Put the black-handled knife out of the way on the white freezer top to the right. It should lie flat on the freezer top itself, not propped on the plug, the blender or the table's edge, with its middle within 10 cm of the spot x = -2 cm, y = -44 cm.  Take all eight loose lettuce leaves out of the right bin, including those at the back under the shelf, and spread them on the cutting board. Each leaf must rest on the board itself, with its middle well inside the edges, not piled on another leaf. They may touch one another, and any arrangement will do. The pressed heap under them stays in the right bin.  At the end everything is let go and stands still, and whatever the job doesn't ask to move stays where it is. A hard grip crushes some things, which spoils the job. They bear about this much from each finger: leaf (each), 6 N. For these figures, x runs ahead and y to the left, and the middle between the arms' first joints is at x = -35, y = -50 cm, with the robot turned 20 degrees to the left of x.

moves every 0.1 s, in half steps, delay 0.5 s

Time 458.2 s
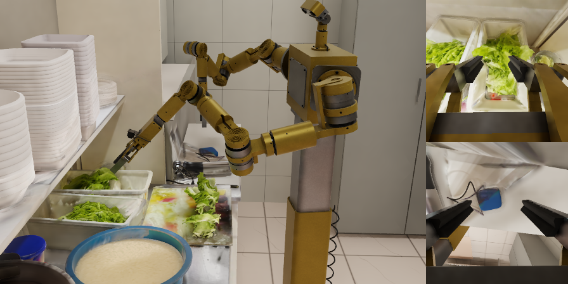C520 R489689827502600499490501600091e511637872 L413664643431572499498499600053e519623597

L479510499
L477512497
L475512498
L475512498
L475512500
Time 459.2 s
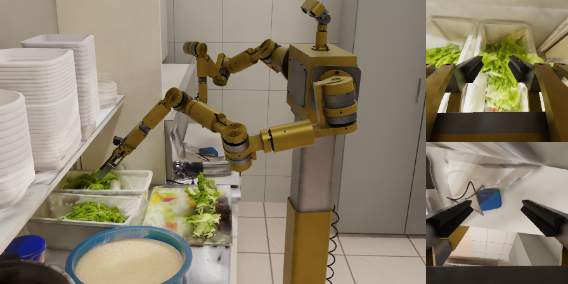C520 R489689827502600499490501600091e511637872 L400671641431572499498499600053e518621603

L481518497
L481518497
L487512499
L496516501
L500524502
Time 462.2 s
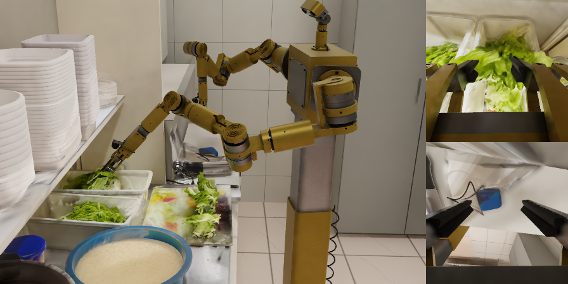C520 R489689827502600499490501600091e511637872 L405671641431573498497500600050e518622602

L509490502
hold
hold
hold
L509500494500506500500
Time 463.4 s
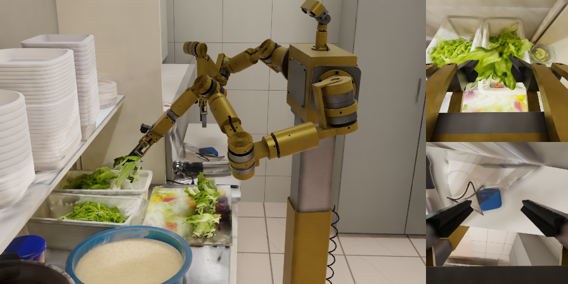C520 R489689827502600499490501600091e511637872 L426658639432573502503500600050e521624588

L521502478499510496500
L519500479499510496500
L515498484500508498500
L515500484500508500500
L518500481500510498500
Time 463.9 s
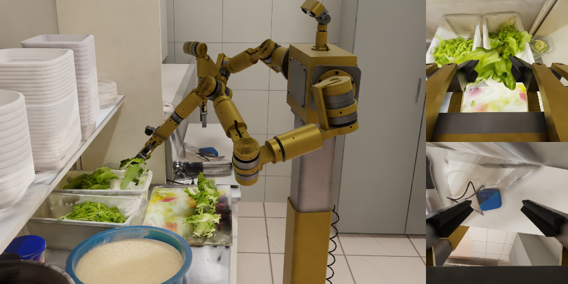C520 R489689827502600499490501600091e511637872 L433659634434574509514501599050e525625578

L521502478499510496500
L521500478500510498500
L519500479500510498500
L519502479500510498500
L515500484500506498500
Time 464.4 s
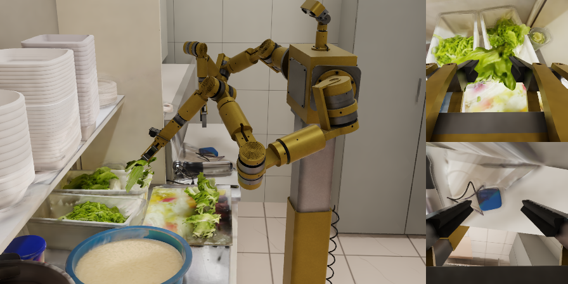C520 R489689827502600499490501600091e511637872 L438659630437576515524501597050e529625571

L516500482500506498500
L518500483500510498500
L519500479500510498500
L522500480500512498500
L521500478500510498500
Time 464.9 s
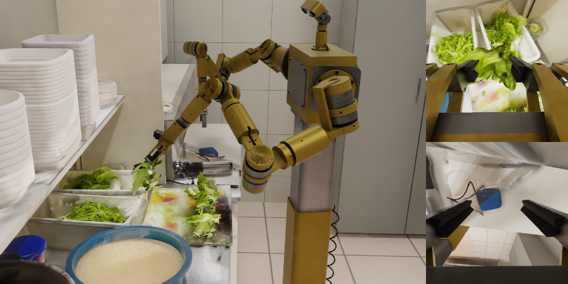C520 R489689827502600499490501600091e511637872 L443659625440578520532501595050e533625563

L519502477500510498500
L513502485500508498500
L515504484
L518506483500504498500
L520510481500506498500
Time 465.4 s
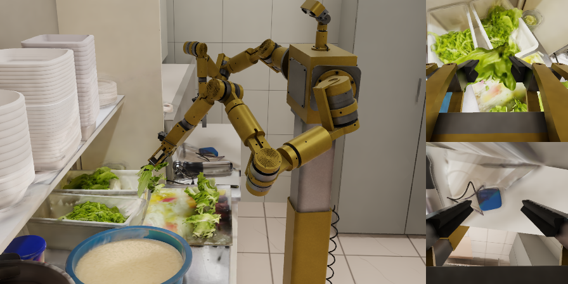C520 R489689827502600499490501600091e511637872 L449659621444579526543501590050e538625558

L520510481
L522512480500504498500
L520512481500506498500
L520510481500504500500
L513506486
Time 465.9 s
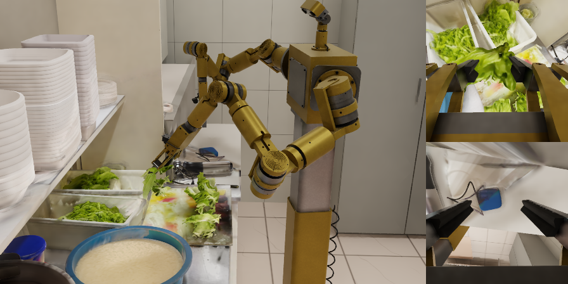C520 R489689827502600499490501600091e511637872 L453660617447580529548500588050e541625554

L511510487
L515516486
L518520483
L518520483e520514491
L518518483e520514491
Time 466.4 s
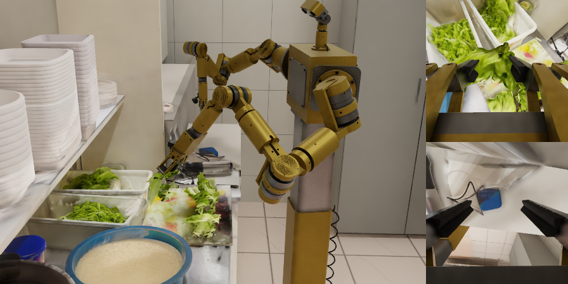C520 R489689827502600499490501600091e511637872 L458662613448580531551500586050e547627549

L519520487
L518520483
L520520483
L514512488
L508516492
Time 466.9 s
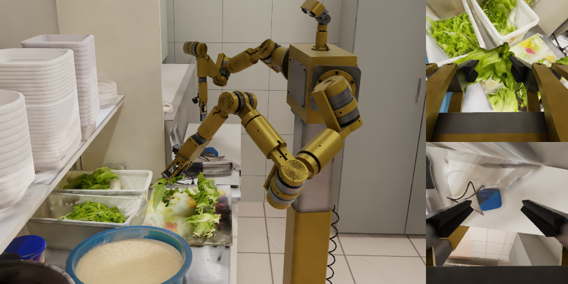C520 R489689827502600499490501600091e511637872 L462666609448580531551500586050e553629545

L506522492
L512530491
L512530491
L512530491
L512530491
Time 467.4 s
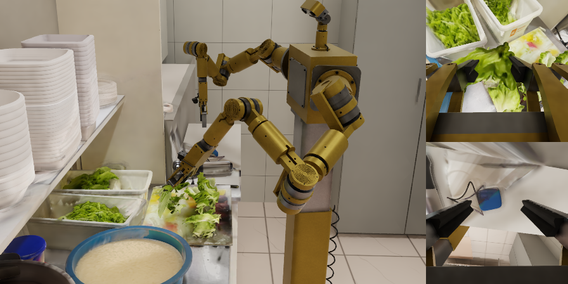C520 R489689827502600499490501600091e511637872 L466670606448580531551500586050e559630542

L510524491e514514499
L507526494e509516504
L502528501
L504532501
L504532499
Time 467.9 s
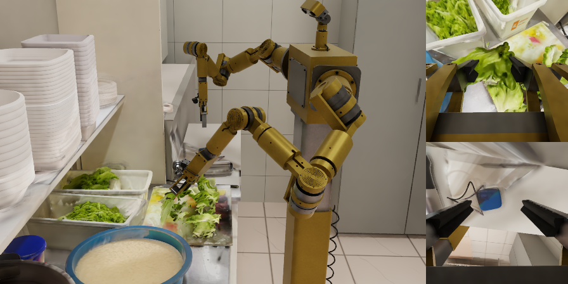C520 R489689827502600499490501600091e511637872 L468677604448580531552500586050e565632540

L504532499
L502530500
L502528500
L502524500
L502514500500500498522
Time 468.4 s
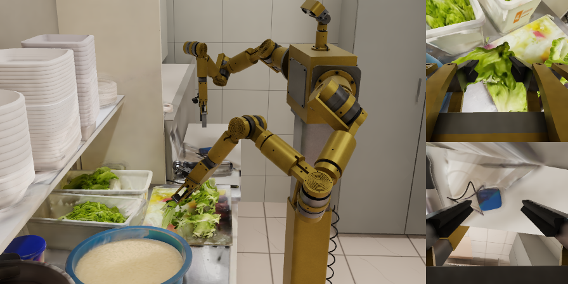C520 R489689827502600499490501600091e511637872 L469683603448580531551501586050e568635540

L502506501500500498522
L500500502500500500514
L500500500
L500482500
L502464500e485500506
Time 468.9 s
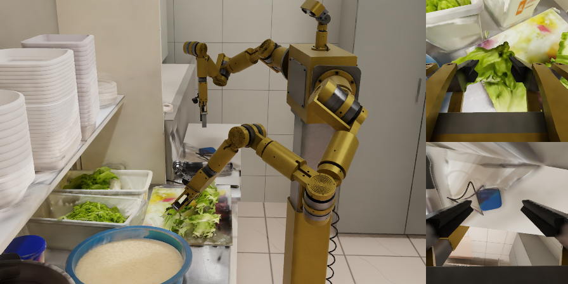C520 R489689827502600499490501600091e511637872 L469689603448580531551500586053e570637540

L498440500e477494506
L497424505
L477426530503494505500
L460434561504486507500
L460442580504486507500
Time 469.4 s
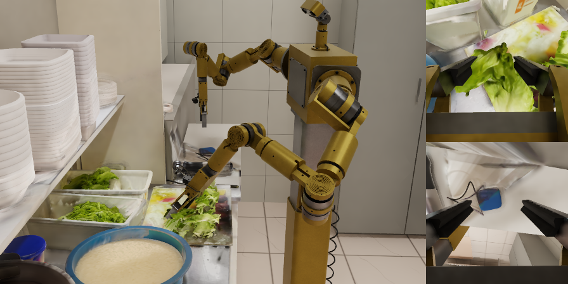C520 R489689827502600499490501600091e511637872 L469686603449581530551500586071e567636541

L459438584506486507500
L460440582506486507500
L459440584506486507500
L463442583506486507500e419488588
L463440583506488507500e425484590
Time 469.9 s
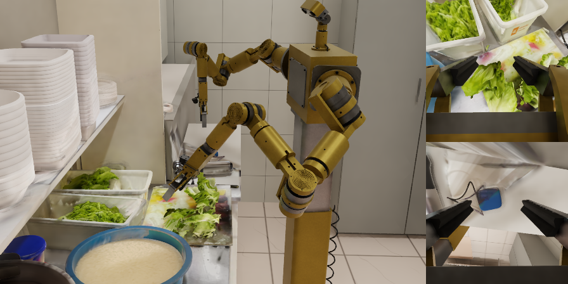C520 R489689827502600499490501600091e511637872 L464670612445579527543499590071e554635548

L463444585505488505500
L463442583505486505500
L465440583506486507500
L464442581504486507500
L479466550503494503500
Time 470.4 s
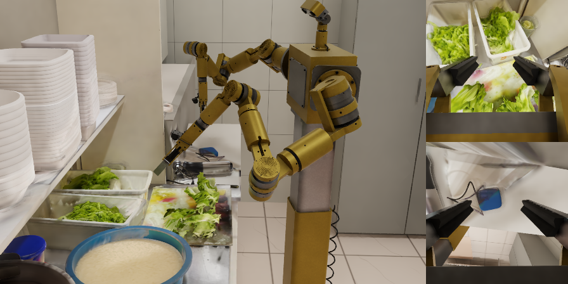C520 R489689827502600499490501600091e511637872 L454656632437575522528496596071e534631567

L497488521
hold
hold
hold
L490506500500500500485
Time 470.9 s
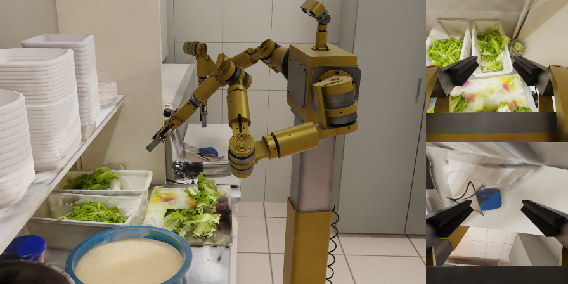C520 R489689827502600499490501600091e511637872 L445643650432571516516492598071e521624586

L478512503500500500485
L476516502500500500490
L478516501
L482514502
L482514502
L478516503
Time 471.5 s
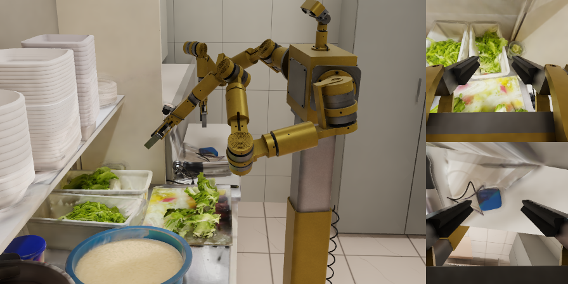C520 R489689827502600499490501600091e511637872 L443644650432571517516492598056e521623588

L478516503
L478516503
L476516504
L476516502
L478516501
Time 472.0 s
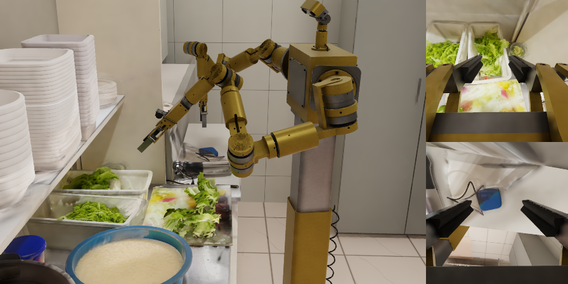C520 R489689827502600499490501600091e511637872 L437648651432571517516492598055e521624588

L482514502
L480514503
L478516503
L478516503
L478516503
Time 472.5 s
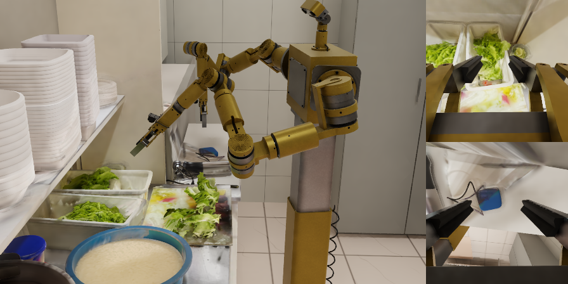C520 R489689827502600499490501600091e511637872 L431651651432571517516492598055e521625589

L476516504
L476516504
L478516503
L482514502
L480512503
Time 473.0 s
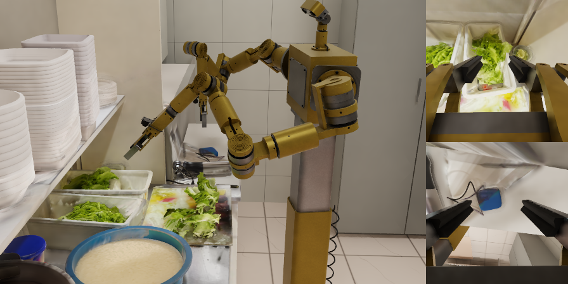C520 R489689827502600499490501600091e511637872 L425655652432571517516492598055e521626590

L478514503
L478514503
L476516504
L476516504
L478514503
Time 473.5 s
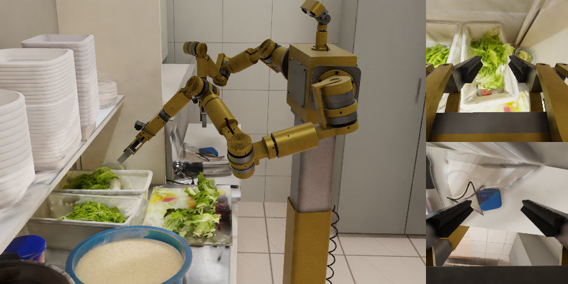C520 R489689827502600499490501600091e511637872 L419659653432571517516492598055e520626593

L478514503
L481512505
L481512505
L478514503
L476516504
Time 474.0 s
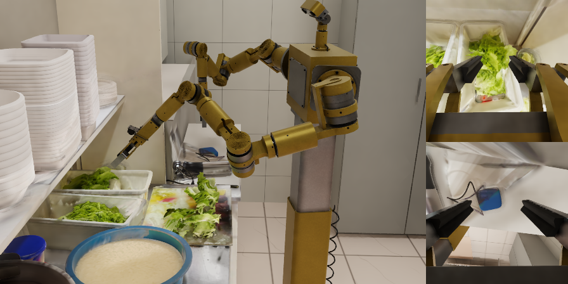C520 R489689827502600499490501600091e511637872 L413663653432571516516492598055e520626595

L476514504
L476514504
L477514506
L479514505
L483512504
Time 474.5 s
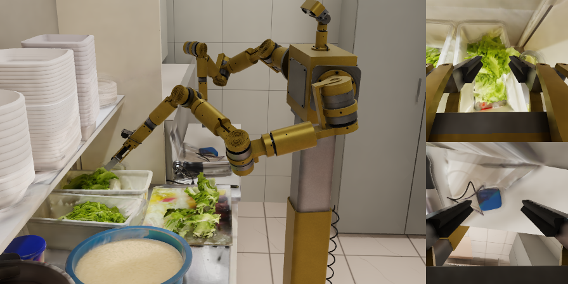C520 R489689827502600499490501600091e511637872 L406667654432571516516492598055e519625599

L483514504
L481518505
L479520507
L479518507
L481516507
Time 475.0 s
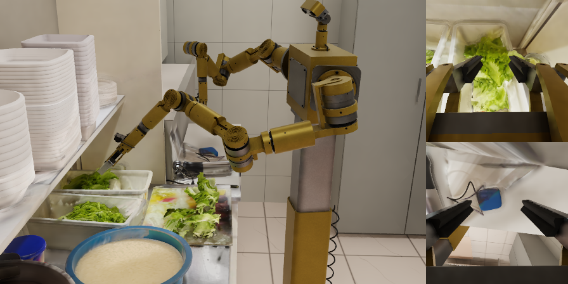C520 R489689827502600499490501600091e511637872 L401671655432572516516492598055e518624604

L483516506
L491520506
L499526506
L501522504
L501512494
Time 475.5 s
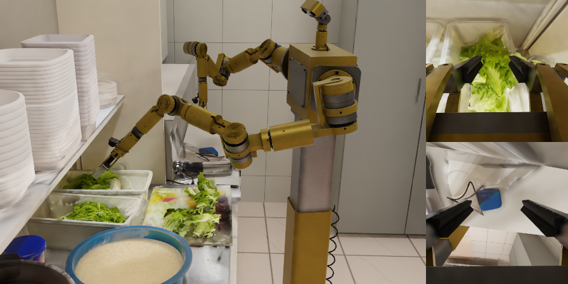C520 R489689827502600499490501600091e511637872 L396675656432572516516492598055e518623608

L501502485
L499500480
L499502478
L497506486500500500517
L495512497500500500517
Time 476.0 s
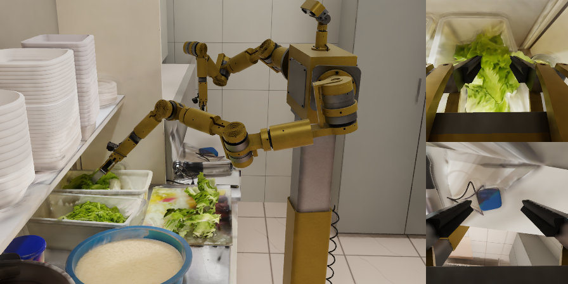C520 R489689827502600499490501600091e511637872 L394679658432571517516492598055e518624611

L496516501500500500511
L499518502
L502520501
L502520500
L500512500500500498478
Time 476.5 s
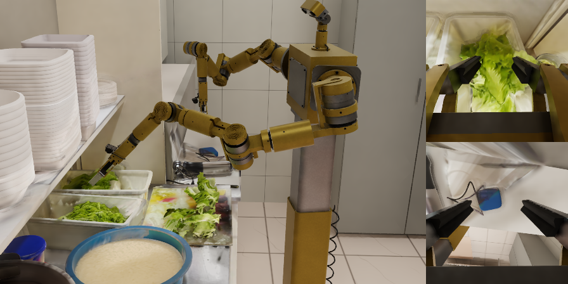C520 R489689827502600499490501600091e511637872 L393680653432571516516493598065e518624609

L500506500500500498478
L500500502500500500486
hold
L500488500
L500478500
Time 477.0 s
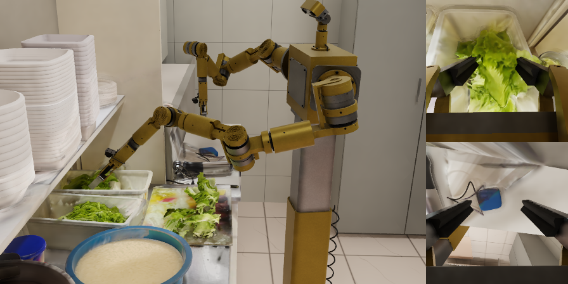C520 R489689827502600499490501600091e511637872 L393685653432572516516492598064e519626610

L518460500
L539448499
L558446494
L577446493
L581448493
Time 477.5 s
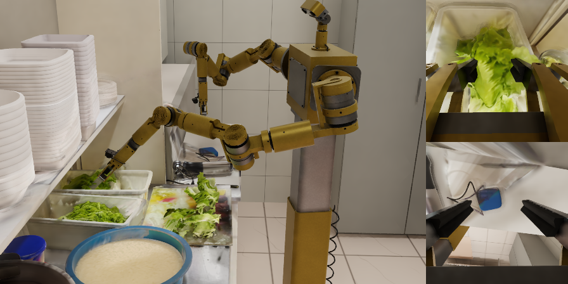C520 R489689827502600499490501600091e511637872 L393683654432572516516493598049e519626608

L581446494
L583446496
L582444498
L545468497
L508490500
